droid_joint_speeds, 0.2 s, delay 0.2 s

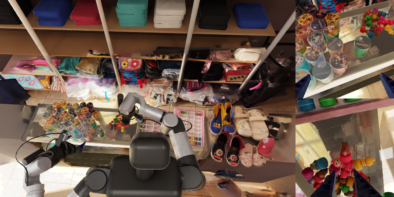R joints -104 -9 65 -53 -87 85 83, 400 140 69, 2 8 -100, -96 27 0, 28. L joints 65 50 68 -129 125 53 137, 238 418 168, 74 -31 -59, -38 -92 1, 103. Camera -134 -30 1221, 54 2 -84, 1 -100 -1

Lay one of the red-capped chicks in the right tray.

[0.08, 0.09, 0.06, 0.15, 0.01, -0.10, -0.18, 0.73, 0.00, 0.00, 0.00, 0.00, 0.00, 0.00, 0.00, 0.00]
